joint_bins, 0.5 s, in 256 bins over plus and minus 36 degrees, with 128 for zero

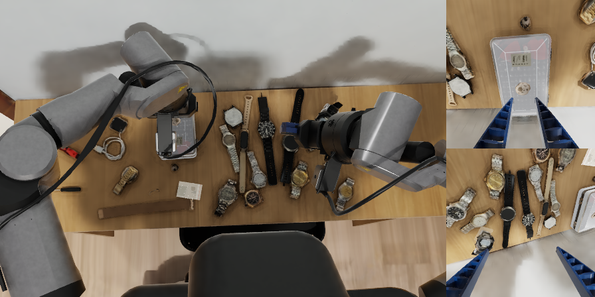R joints -56 -82 45 -128 101 -71 -20, 369 -181 176, 28 22 -93, 8 96 26, 100. L joints -93 43 -88 -75 -83 -73 39, 451 113 94, 0 0 -100, 1 100 0, 31. Camera 132 8 1050, 23 -1 -97, -5 -100 0

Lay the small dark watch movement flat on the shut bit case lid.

128 128 128 128 128 128 128 255 120 129 118 128 137 133 128 72
